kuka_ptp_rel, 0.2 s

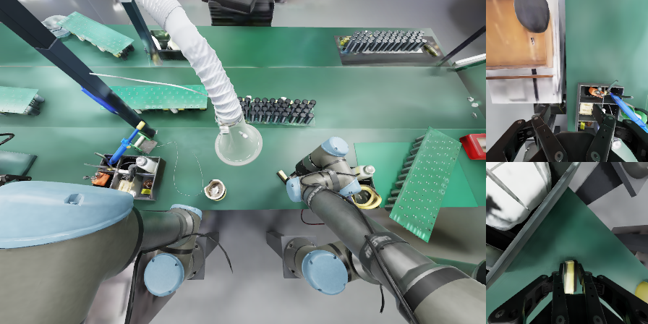R joints -77 -92 -140 -43 106 -202, 336 -231 24, -18 25 -95, -54 78 31, 32. L joints -10 -89 -102 -80 90 -10, 216 693 249, 0 0 -100, 100 -1 0, 87. Camera 163 10 789, 33 -1 -94, -1 -100 1

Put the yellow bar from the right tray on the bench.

R: PTP_REL {A1 -0.06, A2 -0.10, A3 0.01, A4 0.01, A5 0.00, A6 -0.08}
R: GRIP(33.8)
L: GRIP(87.6)
